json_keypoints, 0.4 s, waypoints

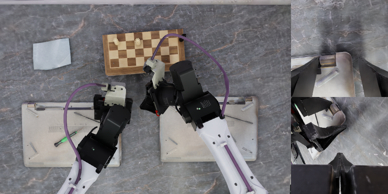R 409 12 80, -1 81 -59, 50 -50 -70, 0. L 404 113 22, 59 1 -81, -11 -99 -9, 66. Camera 457 5 739, -3 0 -100, 0 -100 0
{"right": {"points": [410.1, -85.0, 150.6, 403.8, 17.1, 86.9, 413.8, 7.0, 72.9]}, "left": {"points": [333.4, 112.1, 119.4, 399.5, 70.4, 18.6, 408.8, 155.9, 26.3]}}

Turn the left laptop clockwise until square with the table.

{"right": {"points": [409.7, -82.9, 150.4, 401.8, 19.1, 86.8, 411.9, 9.1, 72.7]}, "left": {"points": [333.0, 114.6, 147.2, 400.5, 74.9, 46.3, 405.2, 161.8, 53.0]}}
